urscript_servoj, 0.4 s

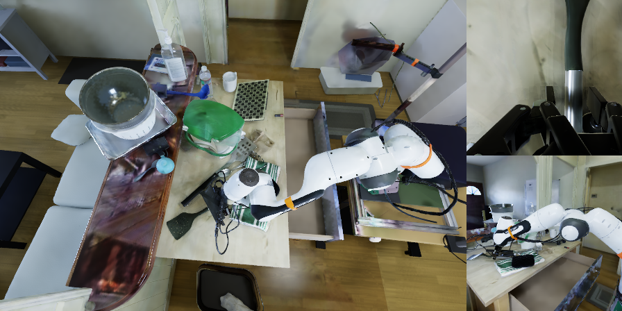R joints 31 52 -17 -67 16 142 154, 823 282 21, 41 11 -91, 58 -80 17, 40. Camera 706 513 1014, 5 -45 -89, -99 -11 0
servoj([0.5354, 0.9136, -0.3018, -1.1646, 0.2810, 2.4832, 2.6818])
rq_move(138)

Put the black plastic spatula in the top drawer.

servoj([0.5385, 0.9331, -0.3129, -1.1421, 0.2904, 2.4953, 2.6840])
rq_move(139)
